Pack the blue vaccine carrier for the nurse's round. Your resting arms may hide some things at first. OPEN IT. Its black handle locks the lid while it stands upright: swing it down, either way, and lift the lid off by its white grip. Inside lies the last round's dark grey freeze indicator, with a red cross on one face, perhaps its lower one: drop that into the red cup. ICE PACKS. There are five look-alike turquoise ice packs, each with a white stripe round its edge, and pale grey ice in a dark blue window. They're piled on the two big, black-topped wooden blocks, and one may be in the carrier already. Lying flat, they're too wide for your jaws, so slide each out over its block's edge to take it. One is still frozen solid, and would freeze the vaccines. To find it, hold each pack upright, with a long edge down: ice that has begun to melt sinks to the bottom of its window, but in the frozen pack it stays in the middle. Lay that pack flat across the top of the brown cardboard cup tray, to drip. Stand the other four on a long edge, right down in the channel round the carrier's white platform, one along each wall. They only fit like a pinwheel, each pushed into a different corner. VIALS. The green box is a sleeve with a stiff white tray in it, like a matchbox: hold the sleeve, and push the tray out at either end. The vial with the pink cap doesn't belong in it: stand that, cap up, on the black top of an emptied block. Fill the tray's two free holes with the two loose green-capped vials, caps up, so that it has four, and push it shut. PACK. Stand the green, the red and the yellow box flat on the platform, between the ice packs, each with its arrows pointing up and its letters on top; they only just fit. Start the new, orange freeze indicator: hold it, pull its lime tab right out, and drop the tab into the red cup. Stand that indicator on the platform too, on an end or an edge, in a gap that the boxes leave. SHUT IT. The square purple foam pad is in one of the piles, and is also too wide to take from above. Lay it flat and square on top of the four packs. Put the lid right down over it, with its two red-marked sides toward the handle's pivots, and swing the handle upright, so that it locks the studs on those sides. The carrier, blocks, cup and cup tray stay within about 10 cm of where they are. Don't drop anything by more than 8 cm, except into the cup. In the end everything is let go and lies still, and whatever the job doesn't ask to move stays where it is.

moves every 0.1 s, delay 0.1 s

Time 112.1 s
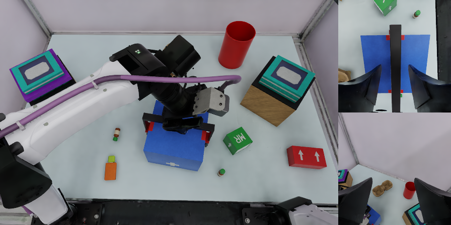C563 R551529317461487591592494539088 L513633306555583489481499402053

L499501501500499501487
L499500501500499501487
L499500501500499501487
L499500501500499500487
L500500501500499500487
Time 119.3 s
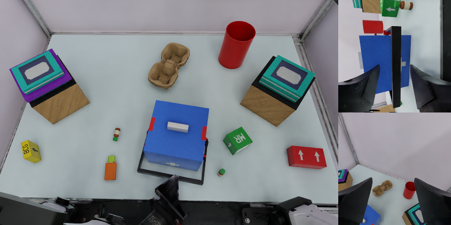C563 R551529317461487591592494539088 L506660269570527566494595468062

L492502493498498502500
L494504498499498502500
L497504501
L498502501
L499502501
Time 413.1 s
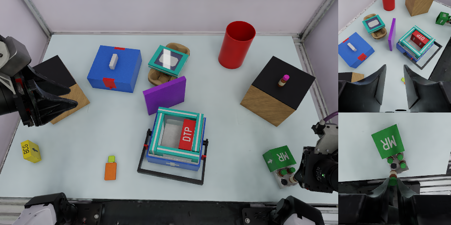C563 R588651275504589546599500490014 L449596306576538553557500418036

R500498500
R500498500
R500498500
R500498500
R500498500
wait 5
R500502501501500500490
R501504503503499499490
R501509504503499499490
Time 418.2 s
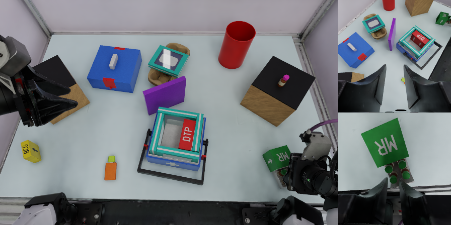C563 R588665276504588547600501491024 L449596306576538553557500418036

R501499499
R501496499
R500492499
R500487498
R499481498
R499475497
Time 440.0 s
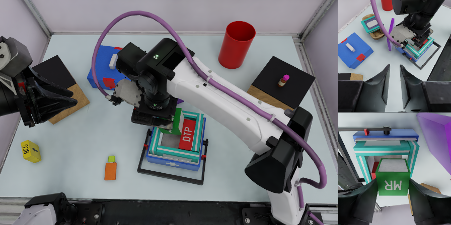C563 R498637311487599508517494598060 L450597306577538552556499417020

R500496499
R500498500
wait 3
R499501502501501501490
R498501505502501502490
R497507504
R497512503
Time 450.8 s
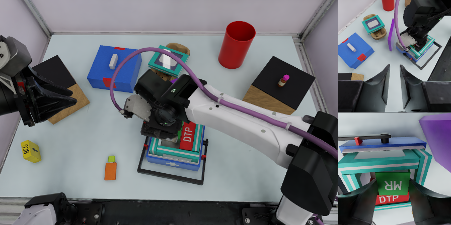C563 R499653310476595517520488597060 L449596306577538552556500417020

R499503505
R499502504
R498500504
R498500503
R499500502
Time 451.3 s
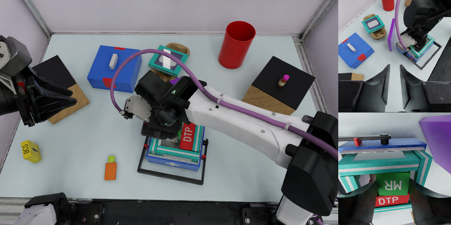C563 R499654311475595518519487597060 L449596306577538552556500417020

hold
hold
hold
R500500500500500500514
R500500500500500500505
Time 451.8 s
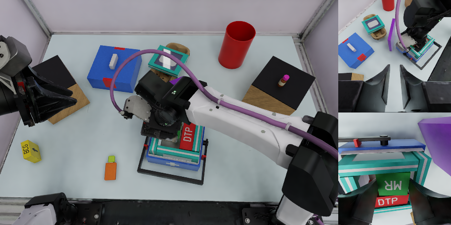C563 R499654311474595518518486597060 L449596306577538552556500417020

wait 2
R503501498
R503501497
R503501497
R502498498
R501495498
R502491498
R502486498
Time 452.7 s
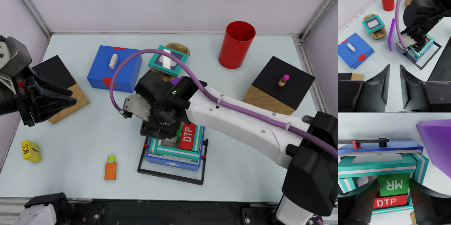C563 R498654312473594519518486597065 L449596306577538552556500417020

R502482498
R501479499
R500475499
R500470500
R498470501
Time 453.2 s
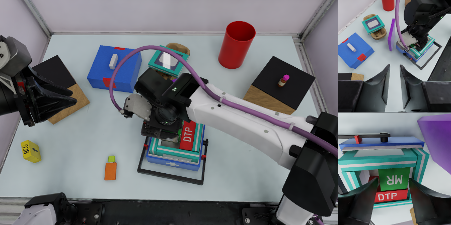C563 R499650311476595518518487597065 L449596306577538552556500417020

R498474502
R498481501
R499488501
R499490501
R498491502
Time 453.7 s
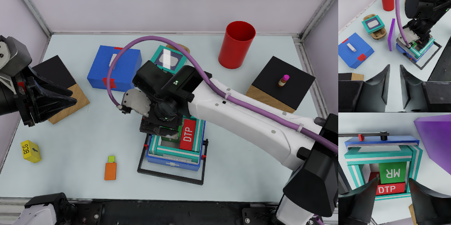C563 R499646311475595518518487597065 L449596306577538552556500417020

R497490502
R497490502
R497491502
R498495501
hold
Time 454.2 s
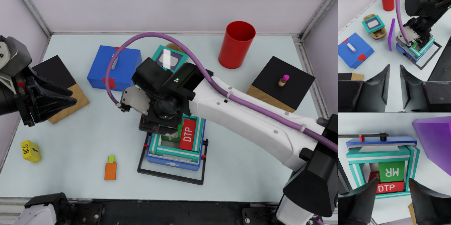C563 R499644311474595519518486597065 L449596306577538552556500417020

hold
hold
hold
R505491501501502507500 L490510497496494502524
R511482501502503513500 L480520495491487503524
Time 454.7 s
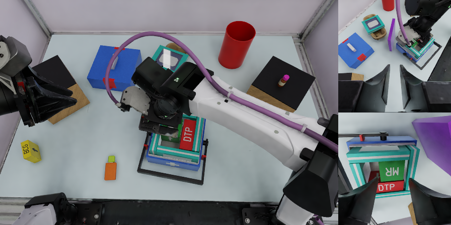C563 R499643311474595518518486597065 L449596306577538552556500417023

R530465496504505522500 L459538493483474505518
R546453490506507529500 L441555492476464507500
R555446485507507533500 L428565494473457507500
R555444484507506535500 L422568496471455507500
R552449482505505535500 L421568495471454508500
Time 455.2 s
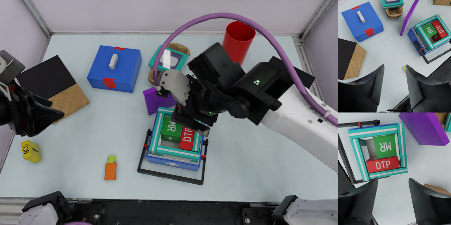C563 R518626309452583530534485593065 L432610305553553566581490442044

R550458479503502533500 L421565493472453508500
R547457481504501532500 L420564492473452508500
R544452482505499532500 L418562492474451509500
R536460485504499527500 L418560492475452509500
R530469489502498524500 L420559491476453510500
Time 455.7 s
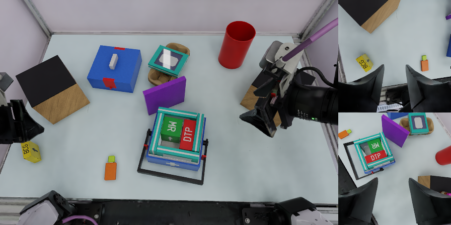C563 R545602304432551553556490582065 L406634303513579560599486498044

R516478494501495518500 L430551491479459509500
R509486498500495513500 L440544491482465508500
R500497500499494509500 L457529493487475507500
R496504502498494506500 L471519493491483505500
R495507503497495504500 L483510493495489504500
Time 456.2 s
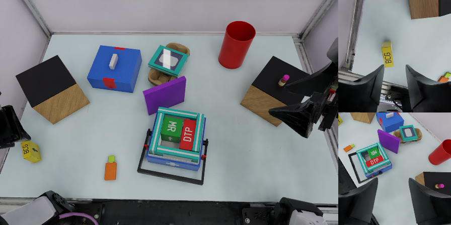C563 R555593302428538559562495579065 L387652301488592538592496539044

R496508504496496503500 L489506494497493503500
R496508504496496503500 L492504494498495502500
R496508504496496503500 L494504495498496502500
R496508504497496503500 L494504494498496502500
R496507504497496503500 L495504495498496501500
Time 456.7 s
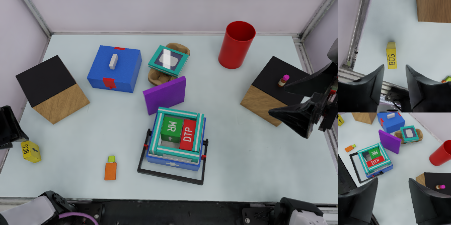C563 R555593302428537558561495579065 L385652300485592536590498543044

R497507504497497503500 L496504495498497501500
R498506503498498502500 L497503496
R498505501 L499503498
R499504500
hold
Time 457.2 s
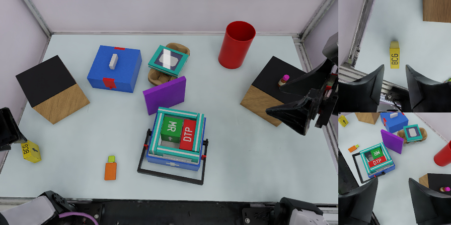C563 R554596304425538555559501581065 L383653299483593533589500545044

R500498500
R500497500
R500498501
hold
hold
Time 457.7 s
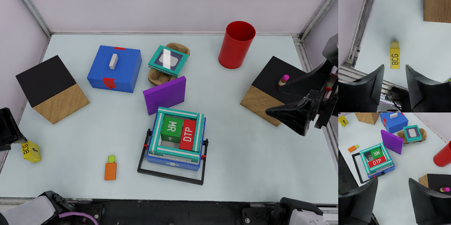C563 R554595304425537555559499581065 L383654299483593533589500546044

hold
hold
hold
L498510502501501501500
L496520504502501502500
L497528503
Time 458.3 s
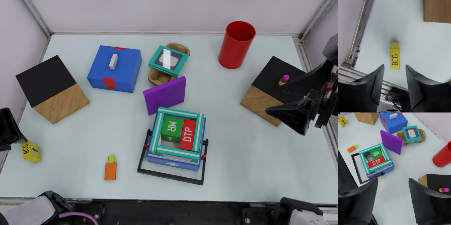C563 R554595304425537555559499581065 L383655299483593533589500546044

L496530503
L496522502502500502500
L497516501501500502500
L496507502
L496502502
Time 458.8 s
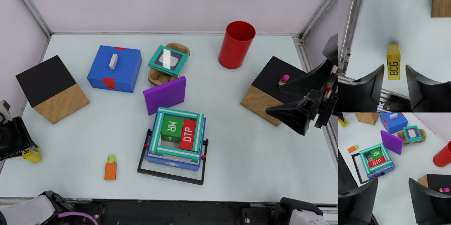C563 R554595304425537555559499581065 L384666298484593532589500546044

L497499503
L497499502
L498499501
hold
hold
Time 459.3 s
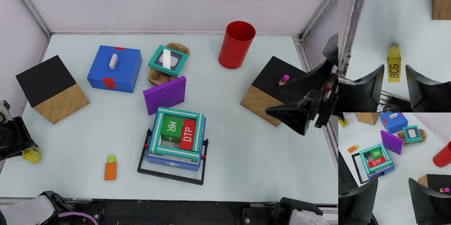C563 R554595304425537555559499581065 L384666298483593533589500546044

L499500500500501500460
L499500500500501500460
L499499500500501500469
L500500500500501500477
L500500500500501500477
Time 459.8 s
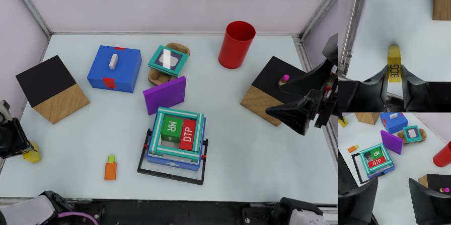C563 R554595304425537555559499581065 L384666298482593533589501546024

L500500500500501500477
hold
hold
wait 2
L502487498
L505474497499501498490
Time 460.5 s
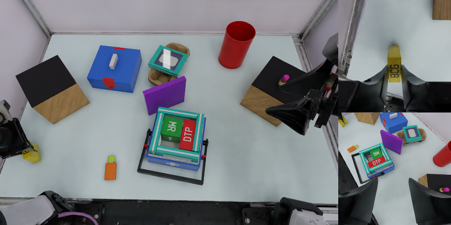C563 R554595304425537555559499581065 L383666298483593533589501545024

L509458500499504498490
L511445506500507498490
L529445525502521498490
L549452541503535497490
L572464550502547495490
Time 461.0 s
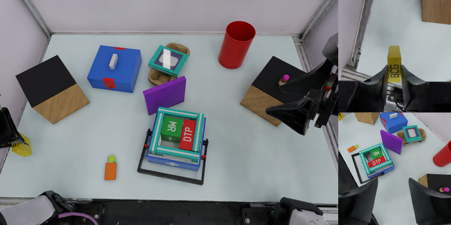C563 R554596304425537555559499581065 L385652303485593535593502536024

L581472549501551494490
L586477540500550494490
L588477534500550495490
L592476525501549495490
L594476518501548494490
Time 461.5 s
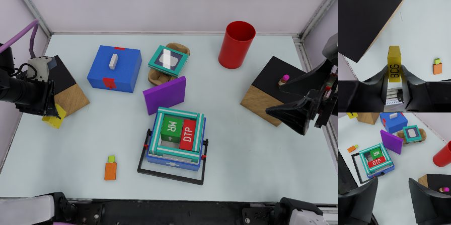C563 R554596304425537555559499581065 L414642322512592537596498473024

L595478506501547494490
L595478498501546494490
L595479488501546494490
L595479482500545493490
L593480472499544493490
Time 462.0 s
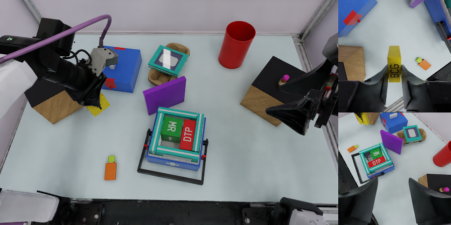C563 R554596304425537555559499581065 L450636326535590524563496422024

L591480465499544493490
L587481455498543493490
L584481448498543493490
L580484444499541493490
L577487442499540492490
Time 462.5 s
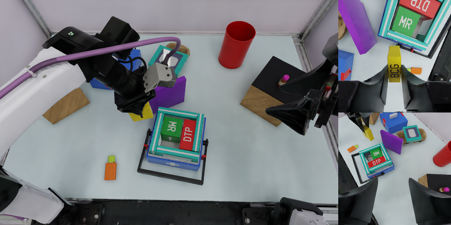C563 R554596304425537555559499581065 L484631314547588502512496401024

L556498454499529493490
L537507467499519494490
L515513480497509497490
L504517488496503500490
L503509490497502499490
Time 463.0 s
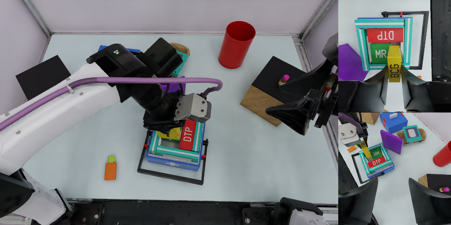C563 R554596304425537555559499581065 L500634301548587486481495402024

L504503491497501498490
L505500491498501498490
L505498491498501498490
L504498491498502498490
L504497491498501498490
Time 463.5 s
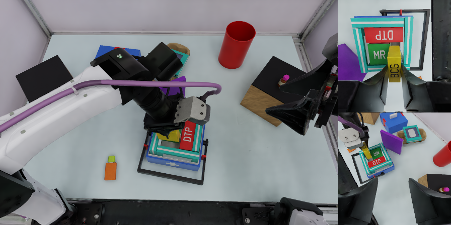C563 R554596304425537555559499581065 L500636302548587486481495402024

L503497491498501498490
L502497493
L502496494
L501495497
L500495499
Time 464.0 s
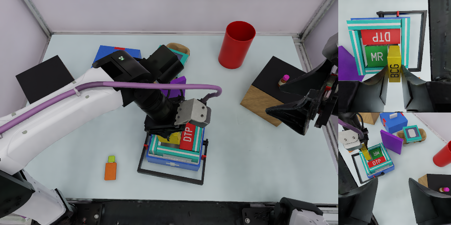C563 R554596304425537555559499581065 L501636300548586484480493402024

L500495499
L500496500
L500497500
hold
hold
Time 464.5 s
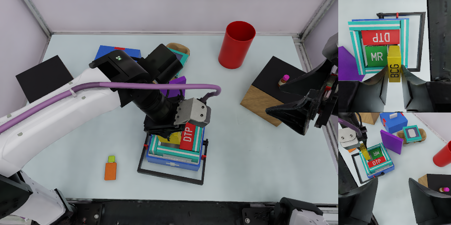C563 R554596304425537555559499581065 L501635300549586484480494402024

hold
L501501502500500499490
L502502504500499498490
L501508505
L500514504501500499490
L496513502501500502490
L494508503501499503490
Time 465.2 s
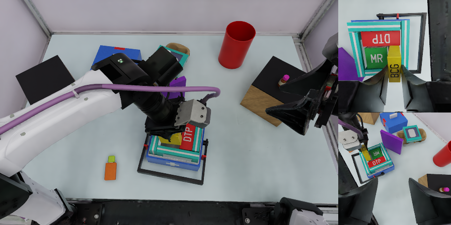C563 R554596304425537555559499581065 L501638299550585484480493402024

L496505503502499506490
L496507503502499509490
L498509503503498511490
L500511505503498513490
L502517507505498512490
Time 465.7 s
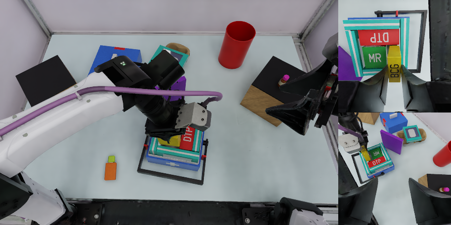C563 R554596304425537555559499581065 L501638299547587485480494402024

L502522508506497511490
L501526507507498508490
L501529506508498505490
L500528511507498505490
L502529516506499505490
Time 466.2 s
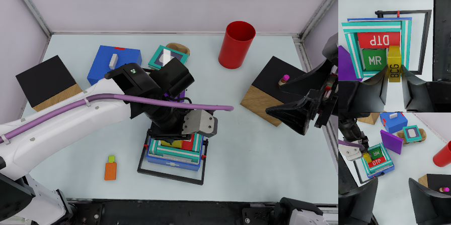C563 R554596304425537555559499581065 L503640298544589490481499402024

L501529519503500507490
L500530520501500508490
L501530523501500508490
L502530525502500508490
L500530522501500508490
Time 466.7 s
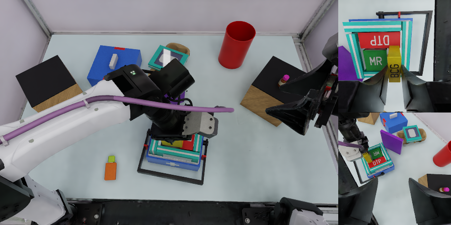C563 R554596304425537555559499581065 L503640298544589491481499402024

L498530519501499508490
L497530513498499508490
L495530508495499509490
L493532503491500510490
L491535497488500511490
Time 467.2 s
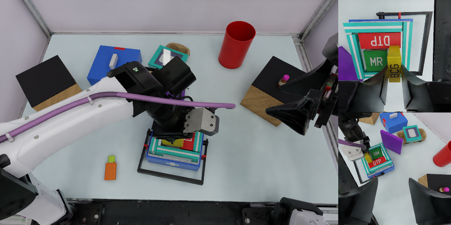C563 R554596304425537555559499581065 L504640299543590489481497402024

L494540499490500510490
L496545500492501508490
L496549501493501509490
L496553501494501509490
L494554500494502511490
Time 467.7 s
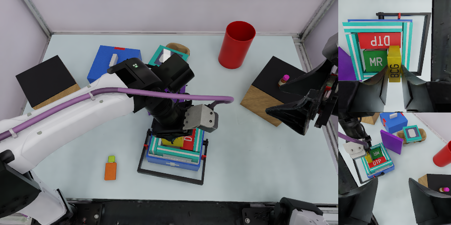C563 R554596304425537555559499581065 L504640299545588486483493402024

L493556500494501512490
L493556500494501513490
L493555500494502513490
L494554501495502512490
L494553501495502512490
L494554501494502512490
L494553501494501512490
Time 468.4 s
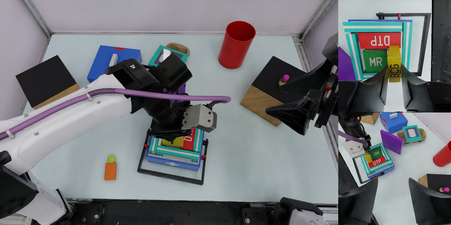C563 R554596304425537555559499581065 L503640299546588486483494402024

L494554501494502513490
L494555501494502513490
L494554501494502513490
L493555500494502513490
L493555500494502513490
L493555500494502513490
L494554501494502513490
L500500500500500500490
hold
L500502500
L500503500
L500503500
L500503500
L500503500
L500503500
L500503500
L499494499
L498486499499500502490
L499482499
L500480501500500500490
L499490501
L497499499
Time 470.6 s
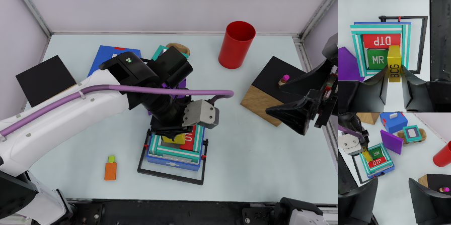C563 R554596304425537555559499581065 L504635299547587487482495402024

L498500500
hold
hold
hold
hold
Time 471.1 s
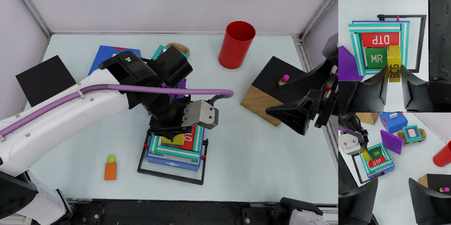C563 R554596304425537555559499581065 L503635299546588487482494402024

hold
hold
hold
hold
hold
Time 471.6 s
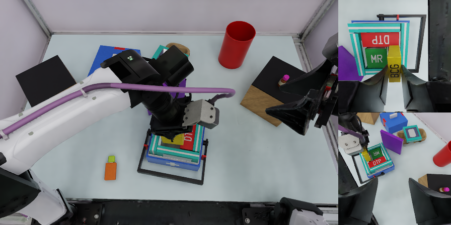C563 R554596304425537555559499581065 L504635299545588486482493402024

hold
L499498501500502498490
L497496503500503495490
L493498503499503496490
L489501504499502497490
L489502503
L491503500
L493501499
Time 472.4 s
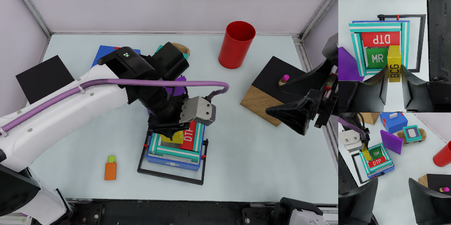C563 R554596304425537555559499581065 L503635300547586483481492402024

L494499499
L494499499
L494499499
L494499500
L496496501
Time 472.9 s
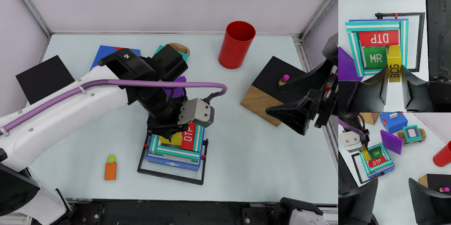C563 R554596304425537555559499581065 L501636299547587482480491402024

L499496501
L501497501
hold
hold
hold
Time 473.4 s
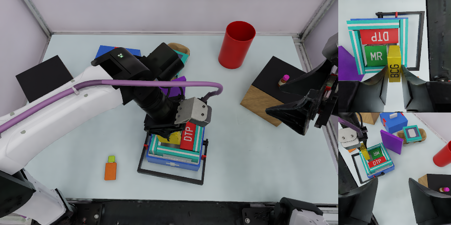C563 R554596304425537555559499581065 L501635300548586483480493402024

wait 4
L501504502500499500490
L502507503501499499490
L501512503
L499516502
L496510502501499502490
L494504502501498503490
L495502502502498506490
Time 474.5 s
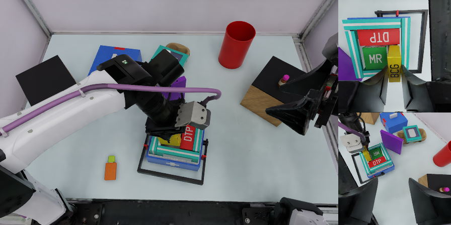C563 R554596304425537555559499581065 L501639300548586483480492402024

L496505501502498509490
L499507502503498511490
L502509503504498512490
L504514502505497512490
L503518502506497511490
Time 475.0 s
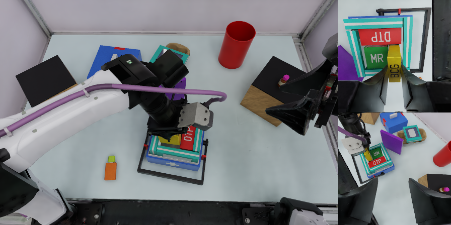C563 R554596304425537555559499581065 L502640300543589486479494402024

L502521501507496508490
L503525501507497505490
L503524506506497504490
L504514512506498502490
L503505516505498501490
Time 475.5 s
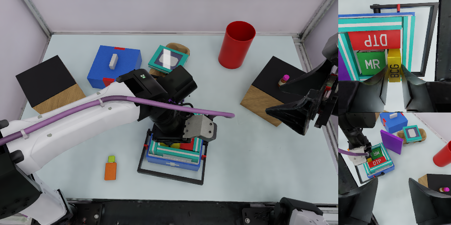C563 R554596304425537555559499581065 L502647299538592490479497402024

L501505514502498503490
L502505517502498503490
L503505519502498502490
L502503514502498502490
L501502509501499502490
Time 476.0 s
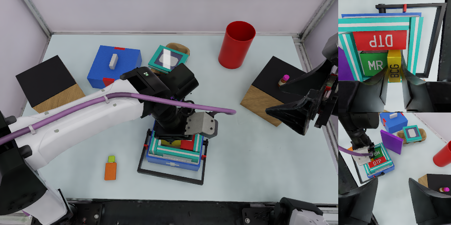C563 R554596304425537555559499581065 L503648301537592490481497402024

L499501502498499502490
L498501497494499503490
L496503492490499504490
L494506487487499505490
L497512489490499504490
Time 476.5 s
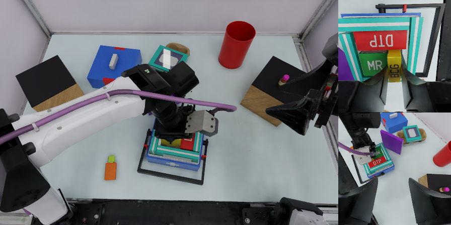C563 R554596304425537555559499581065 L503648301537592487481494402024

L500515493493500502490
L501517497496499502490
L499520498497499502490
L498521497497499503490
L497519497497499503490
